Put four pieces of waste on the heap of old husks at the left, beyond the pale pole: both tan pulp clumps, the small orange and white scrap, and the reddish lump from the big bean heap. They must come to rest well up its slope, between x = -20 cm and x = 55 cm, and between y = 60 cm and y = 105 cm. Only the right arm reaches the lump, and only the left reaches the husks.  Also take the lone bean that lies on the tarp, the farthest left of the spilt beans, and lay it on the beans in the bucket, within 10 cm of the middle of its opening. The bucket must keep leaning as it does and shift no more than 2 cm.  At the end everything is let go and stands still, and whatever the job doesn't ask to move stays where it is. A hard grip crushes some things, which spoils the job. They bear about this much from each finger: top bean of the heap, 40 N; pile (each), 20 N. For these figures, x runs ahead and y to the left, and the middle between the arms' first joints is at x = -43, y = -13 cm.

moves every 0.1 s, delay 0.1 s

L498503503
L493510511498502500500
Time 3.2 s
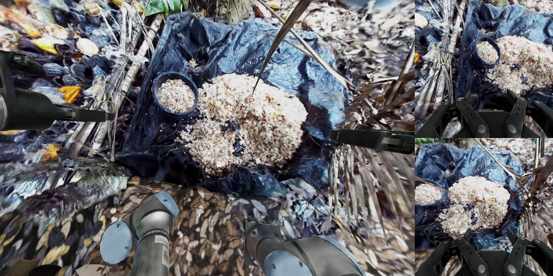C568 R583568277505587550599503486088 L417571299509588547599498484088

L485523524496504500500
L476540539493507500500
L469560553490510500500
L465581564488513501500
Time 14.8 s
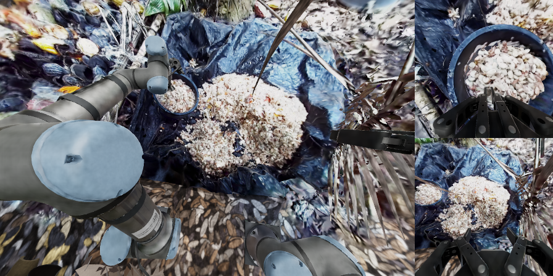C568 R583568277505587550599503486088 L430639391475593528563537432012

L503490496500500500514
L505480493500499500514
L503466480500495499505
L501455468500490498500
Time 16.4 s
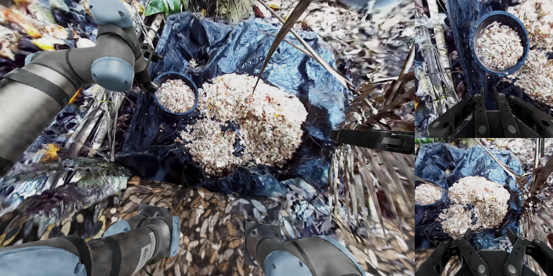C568 R583568277505587550599503486088 L423606353472595516590531470026

L498494492500497499500
L499497496
L499498498
hold
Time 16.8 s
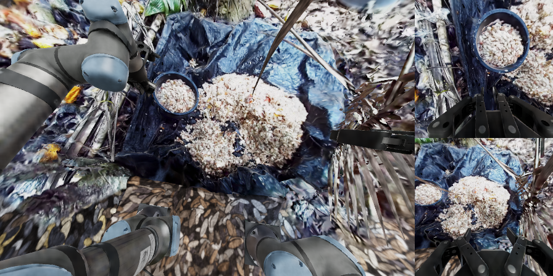C568 R583568277505587550599503486088 L423603349472595515592531474026

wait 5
L499503501500498500500
L496510501501494499500
L491522502501488497500
L485536502501480495500
L479551502502472492500
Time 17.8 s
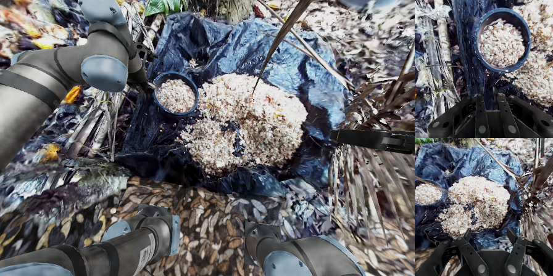C568 R583568277505587550599503486088 L421605349473595514593529479026

L473563500502465491500
L468574498502458489500
L465583494502453489500
L463588490502448488500
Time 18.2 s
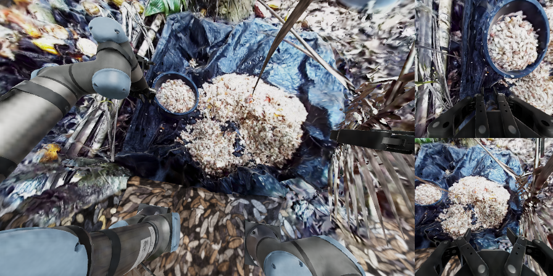C568 R583568277505587550599503486088 L415619349477597509597523506026

L462591485502445489500
L463592481501444489500
L465590477500444490500
L468585474500445490500
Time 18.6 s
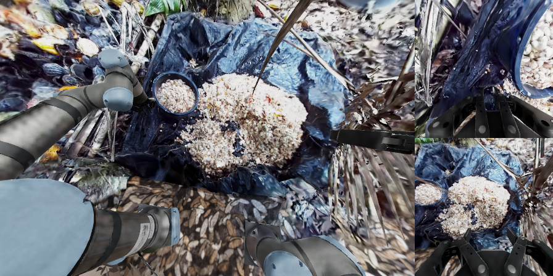C568 R583568277505587550599503486088 L406640346484599502587513548026

L472579473499448491500
L476570473499452492500
L481560475498458494500
L486549478498466495500
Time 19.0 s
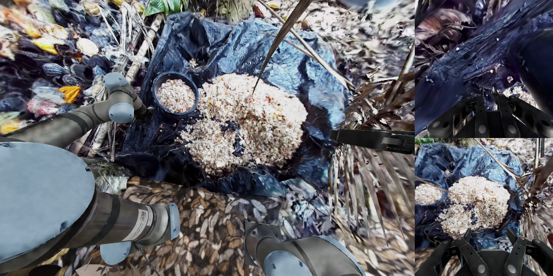C568 R583568277505587550599503486088 L399659340492600496559508580026

L490536483498475496500
L494523489499484498500
L497514493499491499500
L498507497500495499500
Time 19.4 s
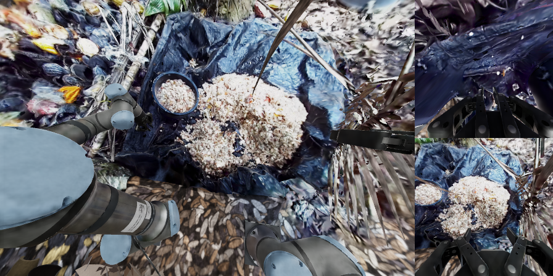C568 R583568277505587550599503486088 L397668335497600494539507592026

L499504498
L500502499
hold
L500508507
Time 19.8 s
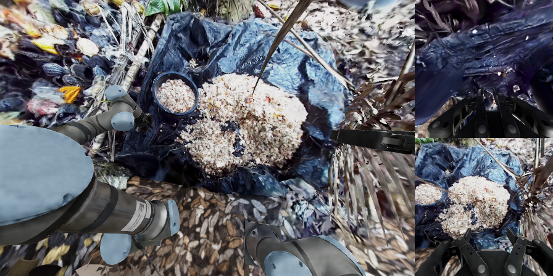C568 R583568277505587550599503486088 L396669335498600494537507593026

L501526523
L503551543
L506574560
L509587564
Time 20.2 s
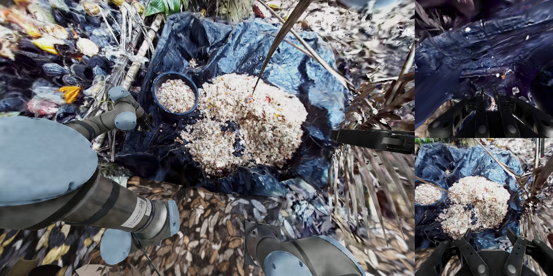C568 R583568277505587550599503486088 L396675339498600493536507593026

L510580555
L509559539
L506537524
L504520513
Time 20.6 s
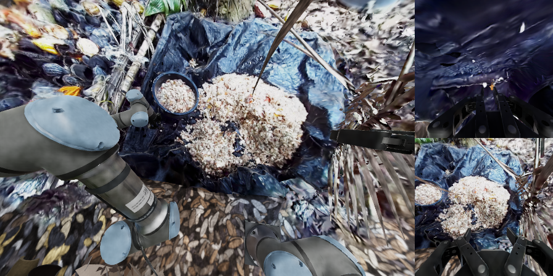C568 R583568277505587550599503486088 L398693352498600493536507593026

L502509507
L501503503
hold
L500497499
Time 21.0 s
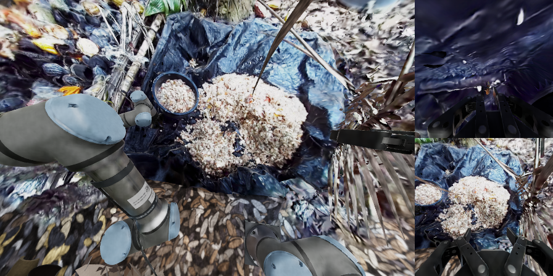C568 R583568277505587550599503486088 L399698355498600494536507593026

L500496498
L499496498
L499496498
L499497498
